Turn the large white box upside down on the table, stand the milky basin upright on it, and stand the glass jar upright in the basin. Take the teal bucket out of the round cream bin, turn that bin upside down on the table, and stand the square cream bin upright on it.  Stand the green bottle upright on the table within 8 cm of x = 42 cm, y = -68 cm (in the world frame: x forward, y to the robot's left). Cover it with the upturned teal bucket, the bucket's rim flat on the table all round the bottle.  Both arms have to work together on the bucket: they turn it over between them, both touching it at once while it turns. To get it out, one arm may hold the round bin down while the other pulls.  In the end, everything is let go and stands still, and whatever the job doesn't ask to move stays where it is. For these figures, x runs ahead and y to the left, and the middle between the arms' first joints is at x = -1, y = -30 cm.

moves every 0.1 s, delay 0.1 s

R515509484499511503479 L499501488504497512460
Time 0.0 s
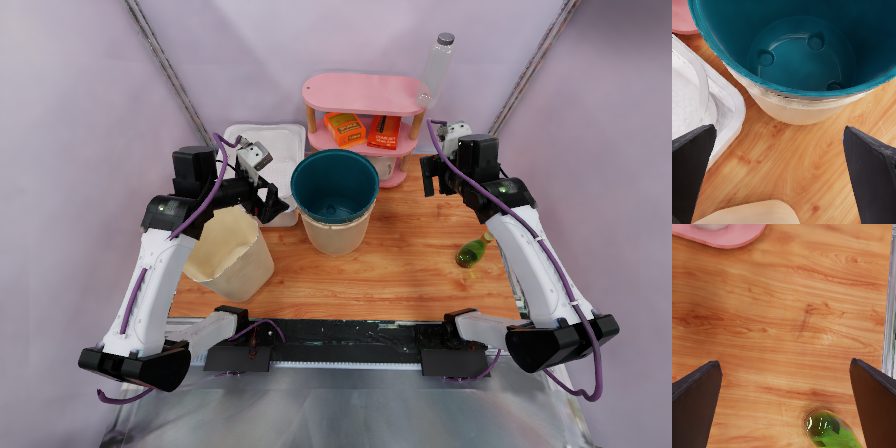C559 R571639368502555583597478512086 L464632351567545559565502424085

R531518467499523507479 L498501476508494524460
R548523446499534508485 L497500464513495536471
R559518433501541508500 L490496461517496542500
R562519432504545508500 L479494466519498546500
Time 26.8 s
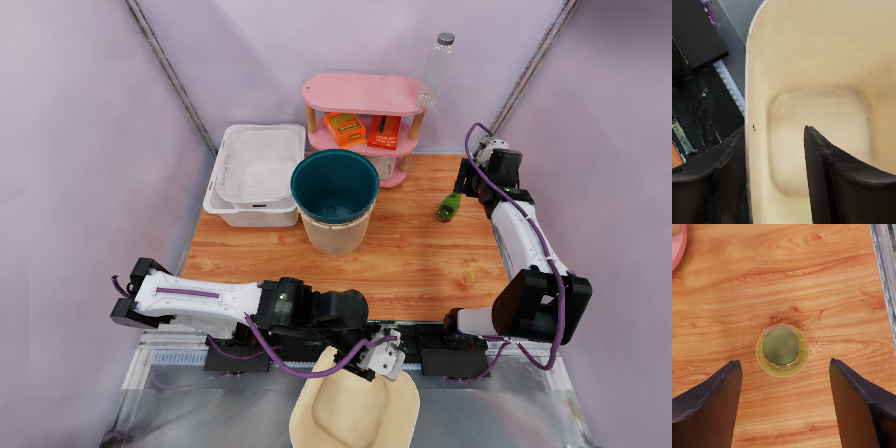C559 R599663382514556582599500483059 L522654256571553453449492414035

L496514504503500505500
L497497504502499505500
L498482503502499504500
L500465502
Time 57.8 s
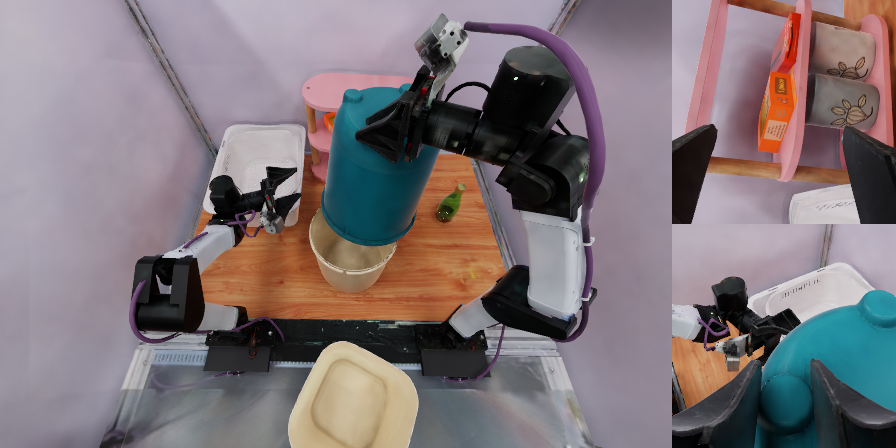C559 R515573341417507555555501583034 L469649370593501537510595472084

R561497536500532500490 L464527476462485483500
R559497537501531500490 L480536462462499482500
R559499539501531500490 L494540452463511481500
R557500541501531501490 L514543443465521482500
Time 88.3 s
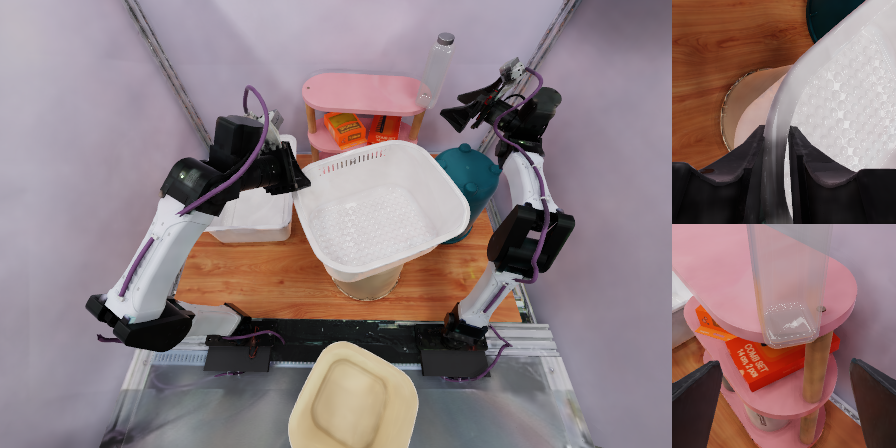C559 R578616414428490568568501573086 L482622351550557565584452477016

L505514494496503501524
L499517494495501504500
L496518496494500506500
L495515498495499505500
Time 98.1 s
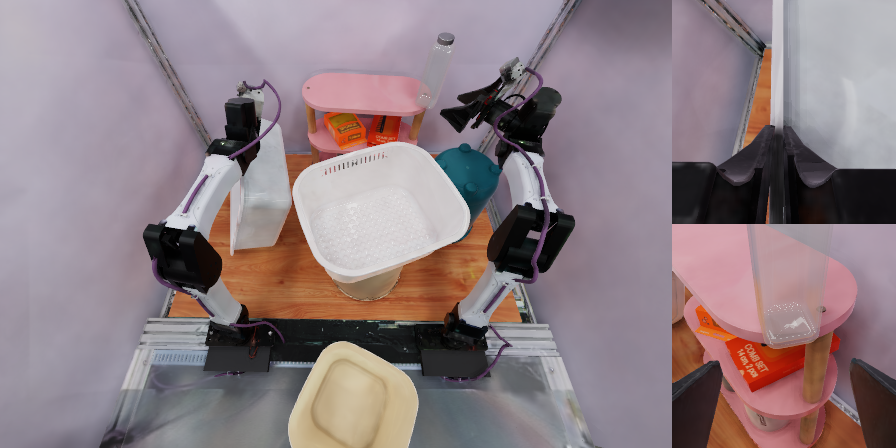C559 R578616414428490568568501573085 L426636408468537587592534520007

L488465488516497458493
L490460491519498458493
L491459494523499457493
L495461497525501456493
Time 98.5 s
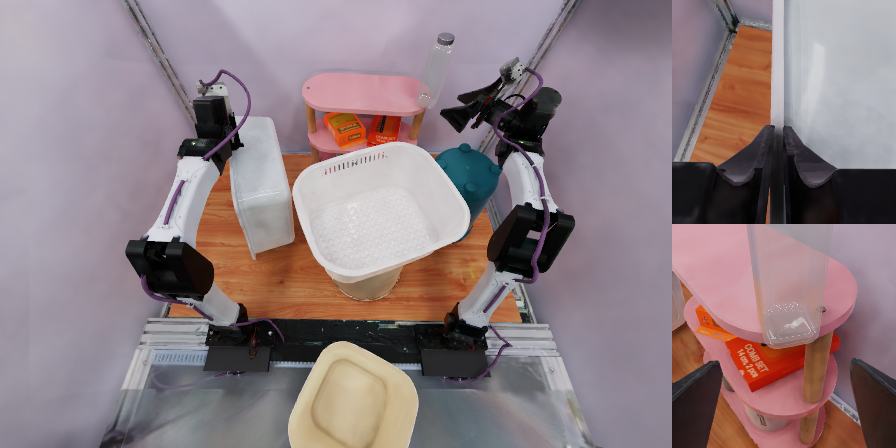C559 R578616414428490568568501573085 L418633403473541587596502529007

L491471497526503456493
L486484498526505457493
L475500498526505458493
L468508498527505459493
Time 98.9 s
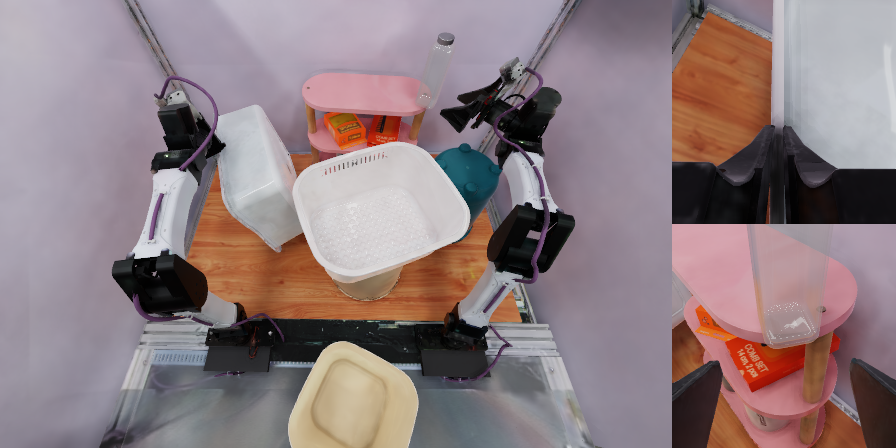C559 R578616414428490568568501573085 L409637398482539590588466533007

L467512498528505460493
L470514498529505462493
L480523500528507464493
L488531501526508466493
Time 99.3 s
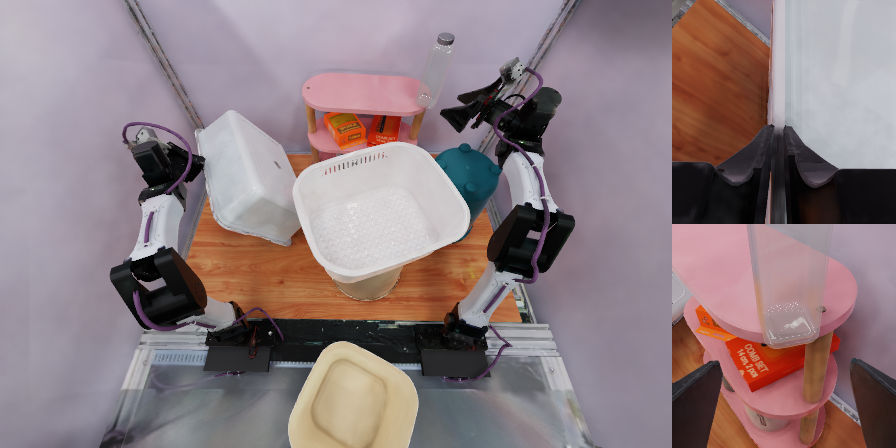C559 R578616414428490568568501573085 L392651394485530594569435532008

L499540505525509467493
L505549506523509468492
L510554504521509470493
L512556501519508472493
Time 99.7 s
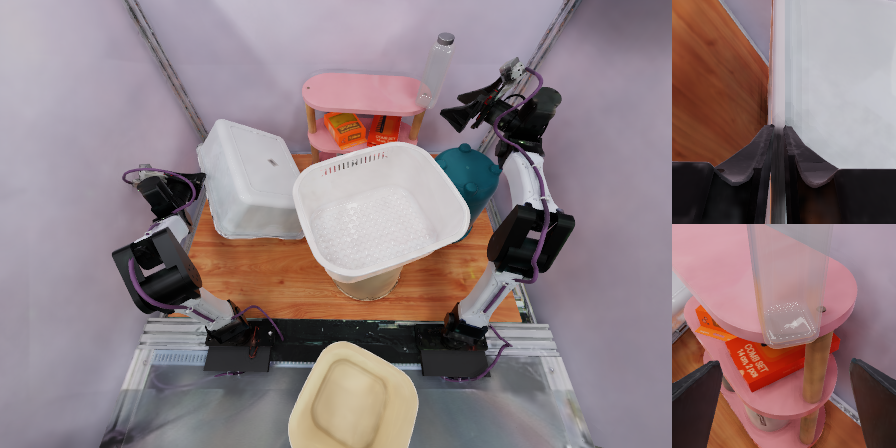C559 R578616414428490568568501573085 L389671395491519598546414521008

L515559498516507474493
L516562496514506474493
L517554494510505478493
L517548492507505481493
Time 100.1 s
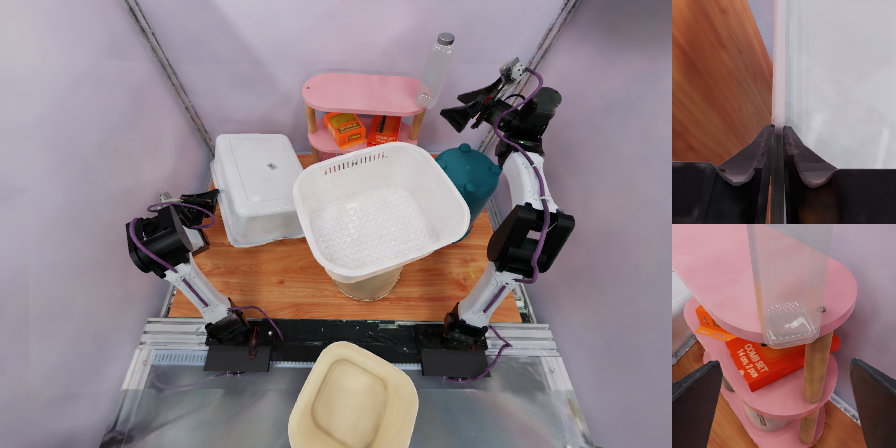C559 R578616414428490568568501573085 L390695396495512599524404513007

L517531491502505487514
L517522492498505492511
L517515494492506495524
L516513496488506497513
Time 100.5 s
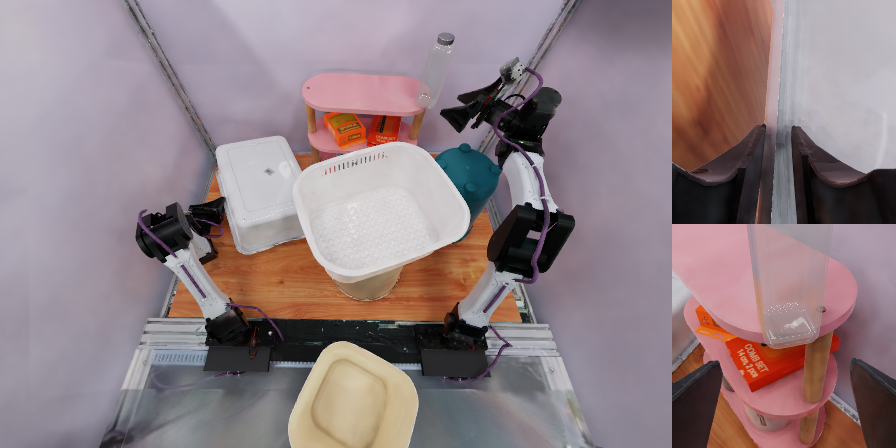C559 R578616414428490568568501573085 L391703396496513599515402513022

L515515497483506499520
L512509499483506502511
L507504501485506506509
L503504501486506508500
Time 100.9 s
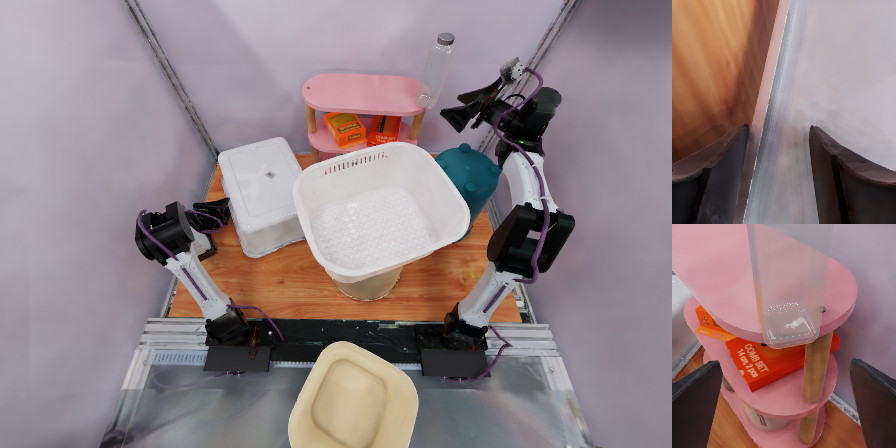C559 R578616414428490568568501573085 L394707396499530595515406530042

L499504497485508517500
L495504494485511526500
L492498493486513533500
L490498491486515537500
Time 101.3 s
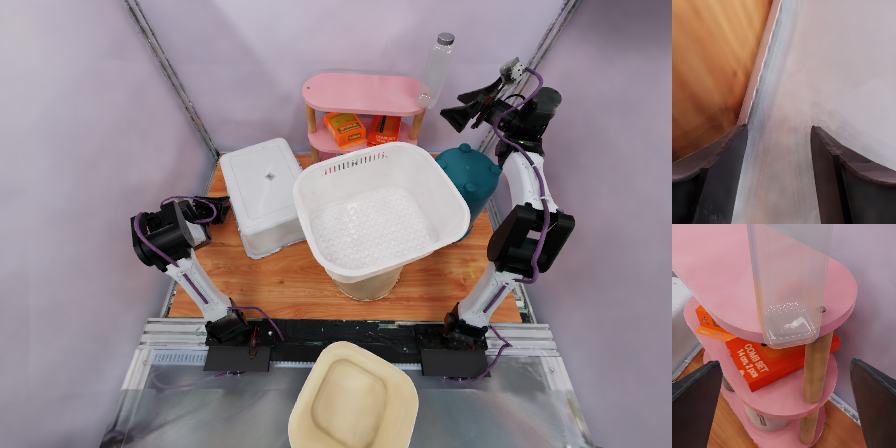C559 R578616414428490568568501573085 L392705397498541591535415539043

L494508488487511527500
L499516487489508516500
L502518488491505507500
L503515490494503503500
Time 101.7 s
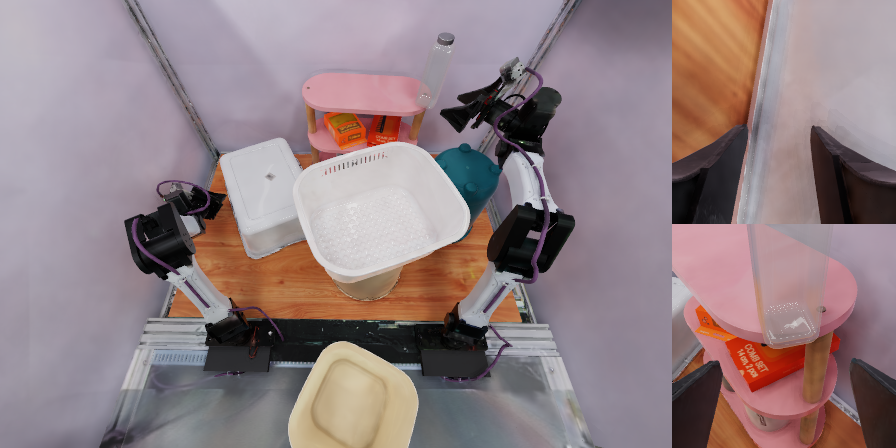C559 R578616414428490568568501573085 L389704396495547588555428542043

L503511493496502501500
L503507495498502501500
L503506496
L503505496
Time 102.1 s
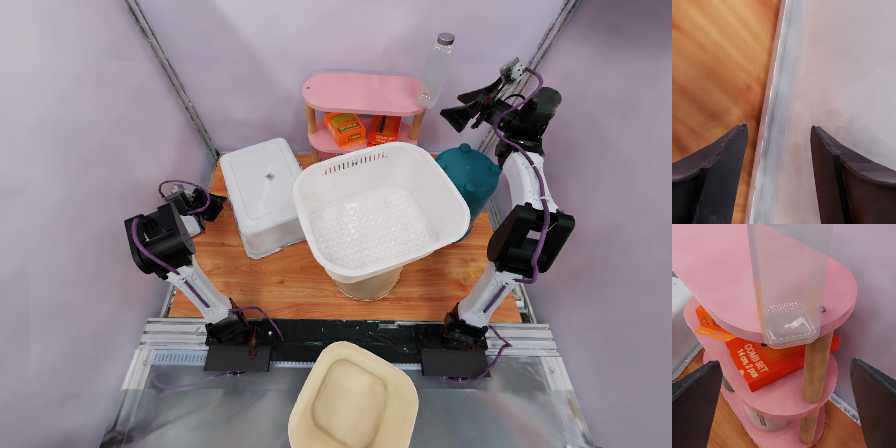C559 R578616414428490568568501573085 L389705395495549587558430543043

L503505497
L503504497
L503504497
L503504497
L503504497
L503504497
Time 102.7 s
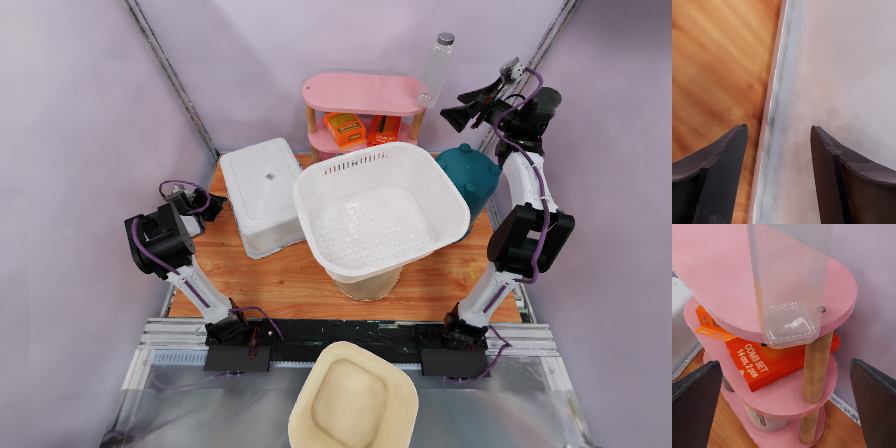C559 R578616414428490568568501573085 L389706395496550587558431543043

L502503498
hold
hold
hold
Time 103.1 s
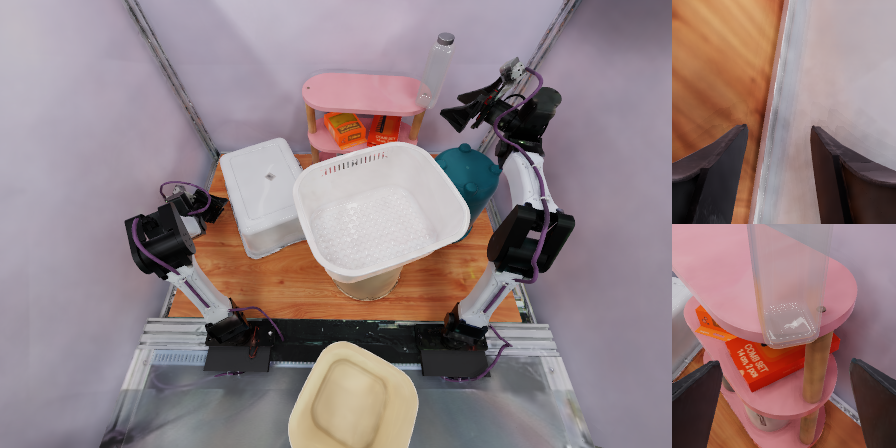C559 R578616414428490568568501573085 L390706394496550586558430543043

hold
hold
L498477496
L497455491500501500500
L503430484499503502500
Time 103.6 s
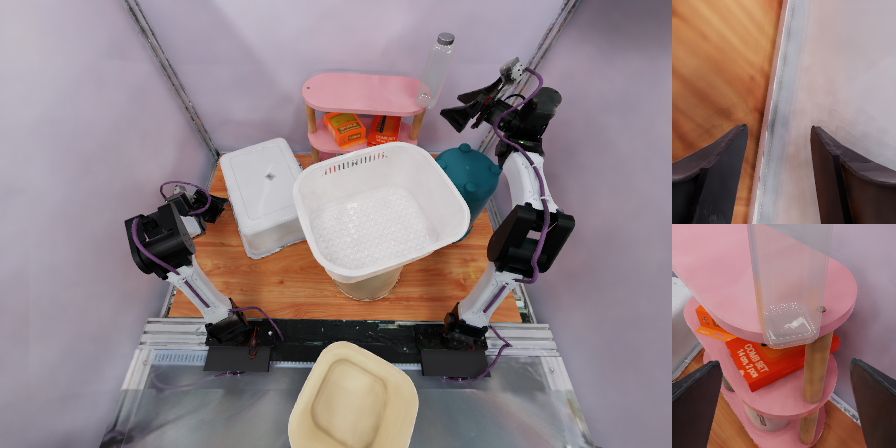C559 R578616414428490568568501573085 L391705393498552585557430544043

L507410481500505505500
L516406479499505507500
L525414476497506507500
L536428472494506506500
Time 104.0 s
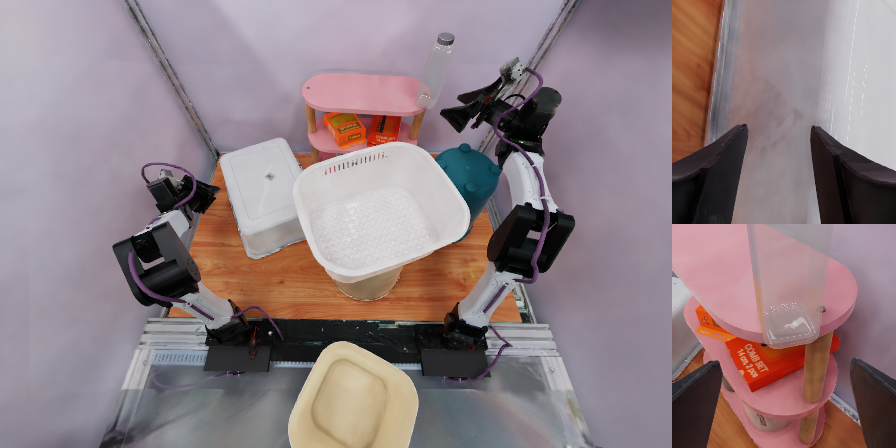C559 R578616414428490568568501573085 L394675388498547588563432538043

L545437472492506505500
L548439474493506504500
L547438475494506503500
L547437476496508501500
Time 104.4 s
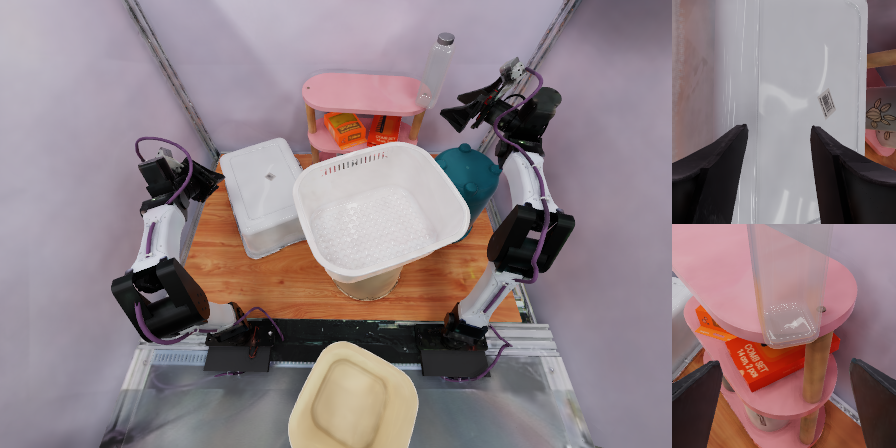C559 R578616414428490568568501573085 L411654382506549587569435532043

L548437477496510500500
L552440476496513499500
L556442475496516498500
L562448471496521499500
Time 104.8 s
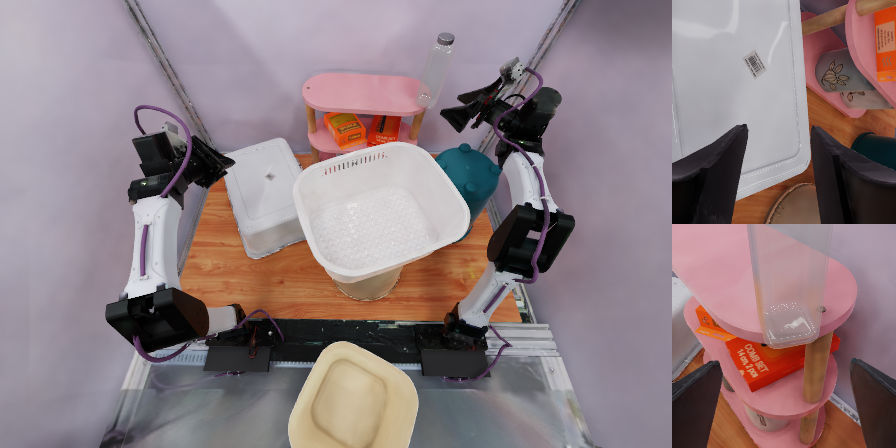C559 R578616414428490568568501573085 L428633378519548586573435520043

L566453468496524500500
L570463466495527503500
L572472466494529506500
L572481463494530510500
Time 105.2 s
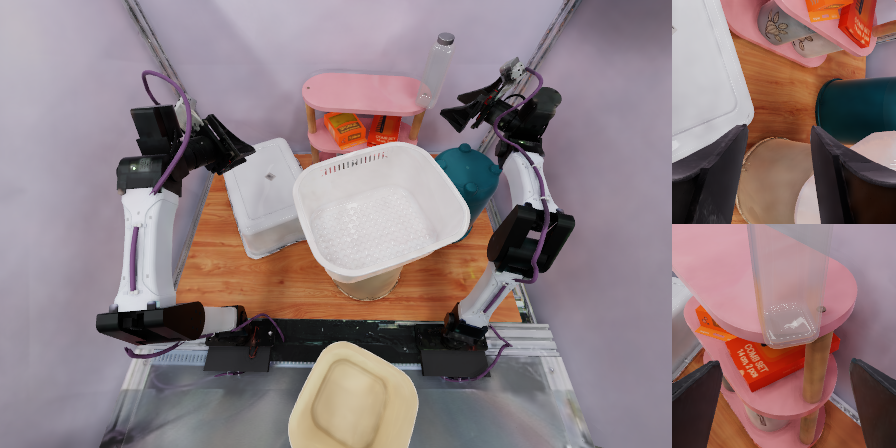C559 R578616414428490568568501573085 L451616369541547578577436498043

L571486460496530513500
L562493462498527515500
L551498466500524516500
L525503481500513513500
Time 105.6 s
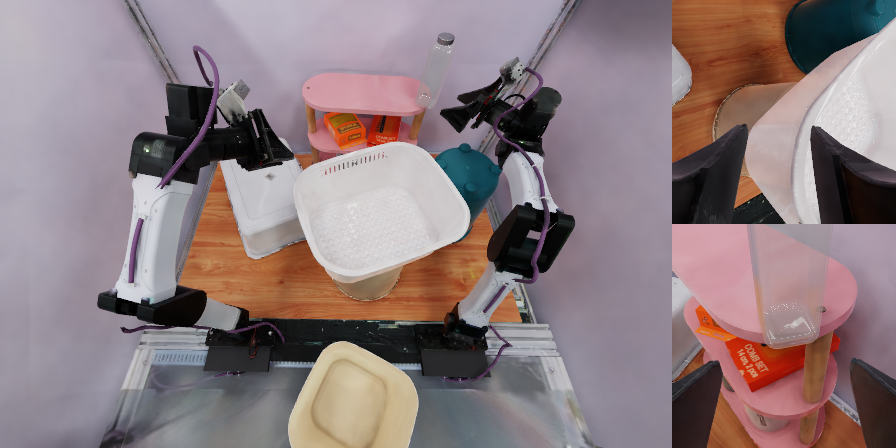C559 R578616414428490568568501573085 L476610357561552560577443471043

L506506493499504510500
L494507500499498507500
L492503503500497505500
L493500504502497504500
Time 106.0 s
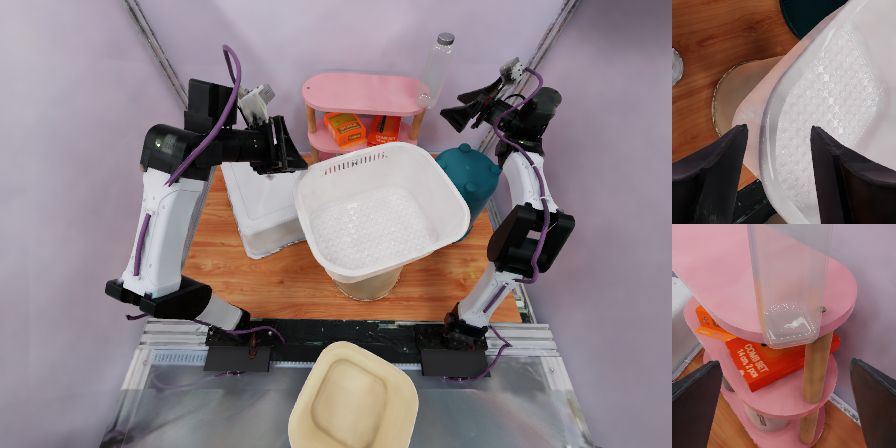C559 R578616414428490568568501573085 L479612354561557555578447468043

L494499504502498503500
L495498504502498502500
L497498503
L499500503
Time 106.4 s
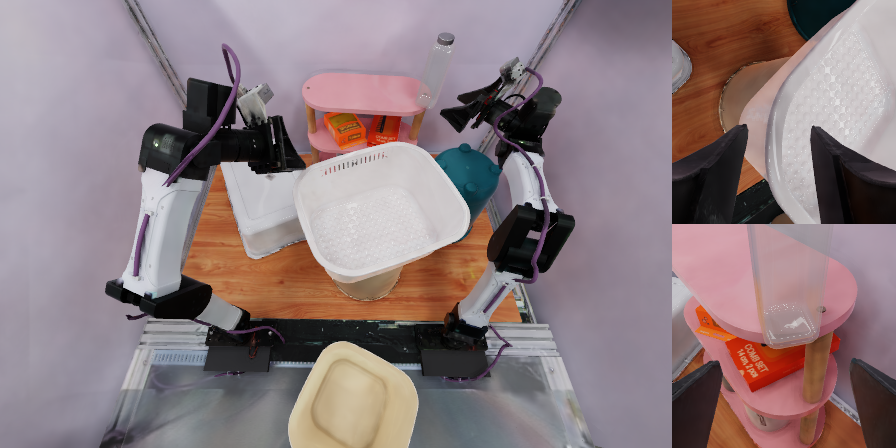C559 R578616414428490568568501573085 L478611355559557557580449468043

hold
hold
hold
hold
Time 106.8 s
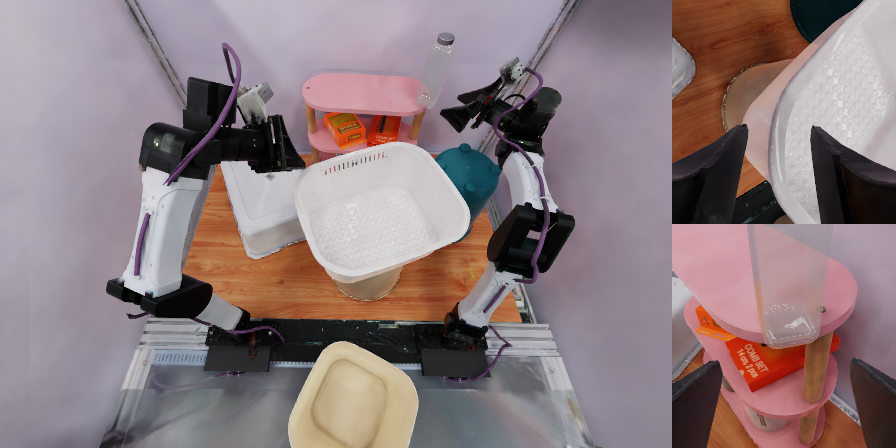C559 R578616414428490568568501573085 L477611355559558557580450468043

hold
R492499507500504500500 L504511499
R483497514500508500500 L508522499
R475496523500509500500 L512530497
R471494529500508500500 L517526494503500498500
R474492535501507500500 L517515495505500497500
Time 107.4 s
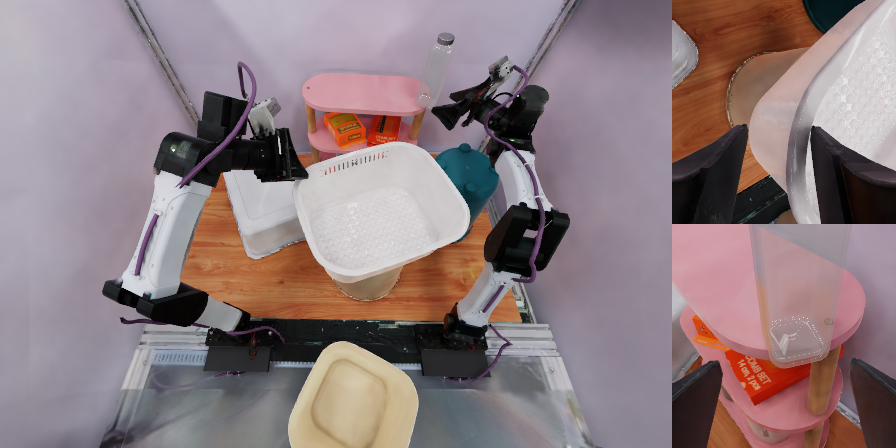C559 R569613417430489570571500571085 L480623354557562553582451469043

R479501542499507500500 L515510497505498496500
R484515543495506501500 L510501502505498496500
R486522539493505501500 L507498502504498496500
R493521527493504500500 L504494502503498496500
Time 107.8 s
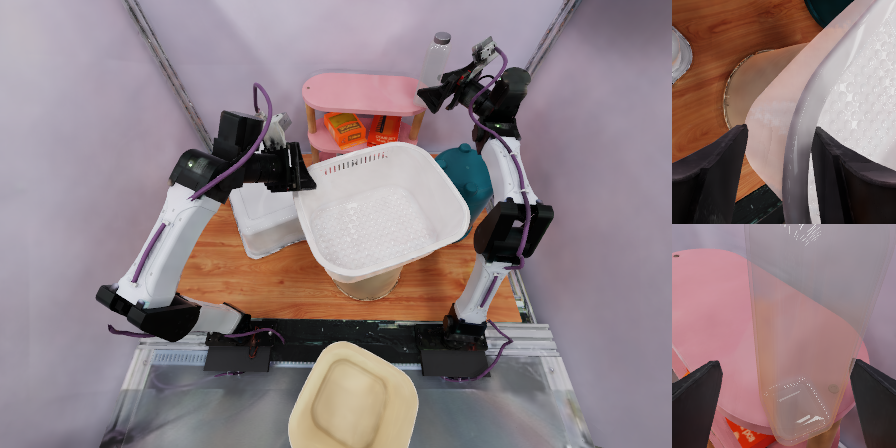C559 R561610427432487572573498569085 L483626353558561555581452467043

R500516517495503500500 L503495500502498497500
R504512510496503500460 L502496498501498497460
R504510508498502500460 L502497497501499497460
R504511508498502500460 L502497497501499497469
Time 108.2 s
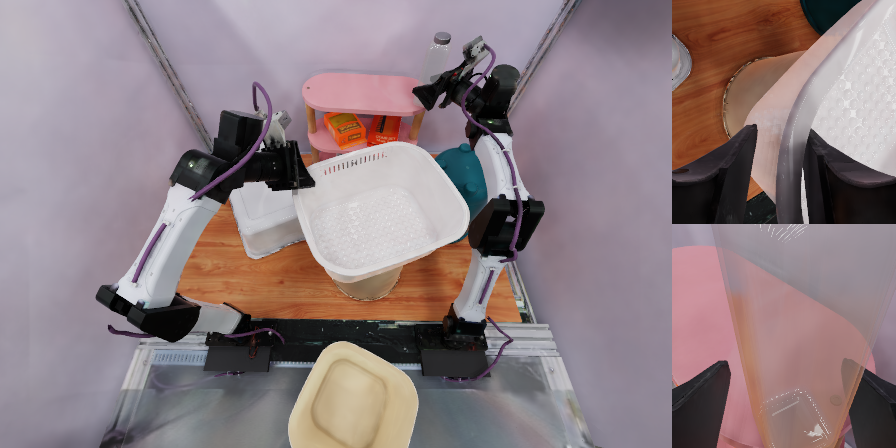C559 R560611430433489574574500567060 L482626354557560557582452469013

R503511507498501499460 L503496497501501497487
R503510507498501500460 L503495498501501497487
R503510506498501500460 L504495498500501497487
R503502504 L503486499500501497490
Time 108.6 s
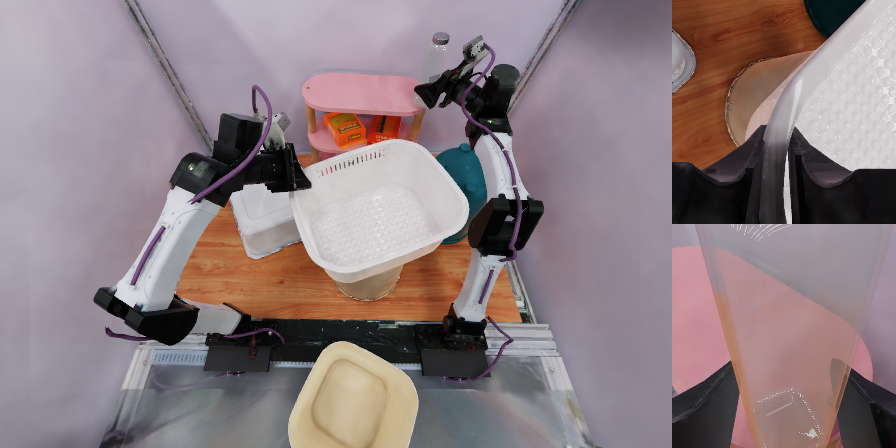C559 R560611430433489574574500567060 L482626354556559557582452469013

R503493503 L503478499
R503487498 L502469499
R503480491 L502464500501501497490
R503481489 L502466500
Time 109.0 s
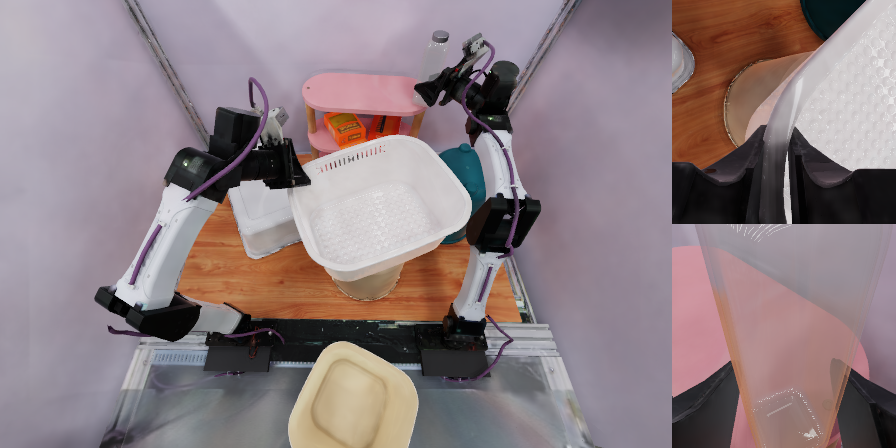C559 R561611432434491574574502567060 L482620354557558558582452468013

R502482489 L500471499
R502482490 L500481499497501499490
R502482491503500500490 L500491498496501499490
R502482490503500500490 L500499497496501499490
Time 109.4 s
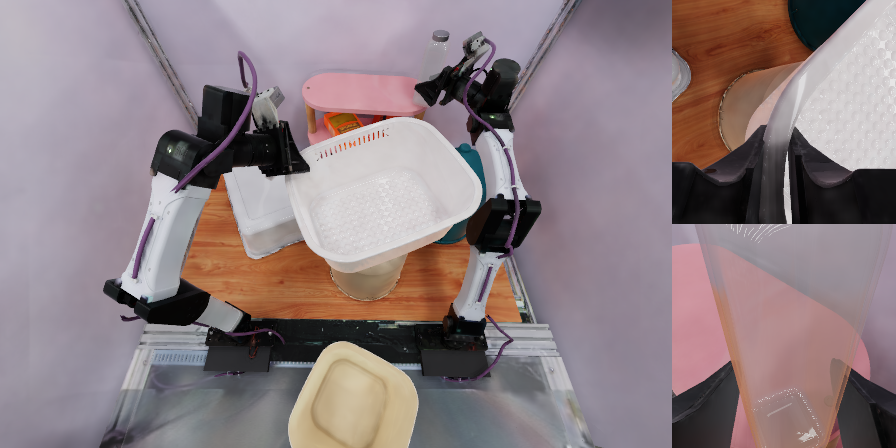C559 R561611431434492575575503566060 L482613354557557559581452467013

R502482490503500500490 L501499498497501499490
R500482491503500500490 L502496500
R499483491503499500490 L502495501
R499483491503499500490 L502495501
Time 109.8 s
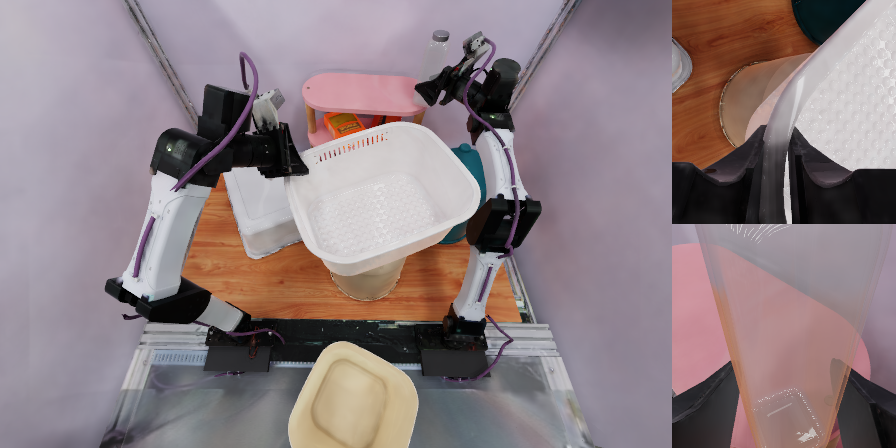C559 R561611431434493575575504566060 L482613353557559558582452468013

R499484492504499500490 L503496500
R499484493504499500490 L502497500
R500484494505499499490 L501498500
R500485495505499499490
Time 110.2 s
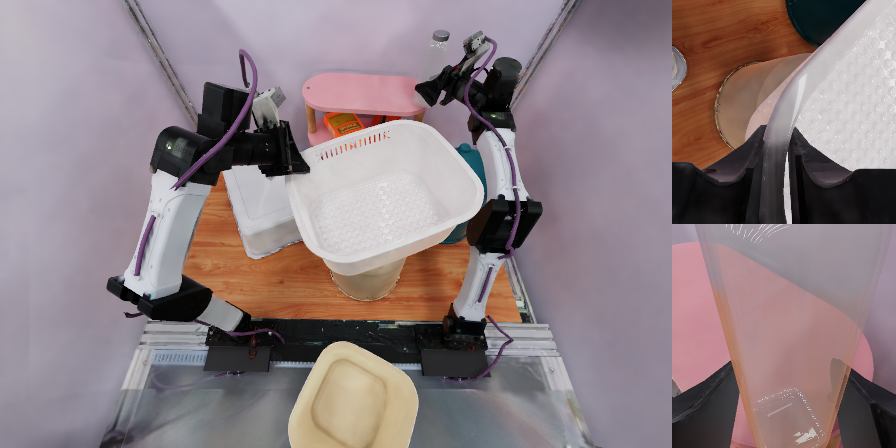C559 R561610430434494575575505566060 L483612353559558557581451467013

R500486496505500499490
R500488497504500500490
R500491498504500500490
R501495500
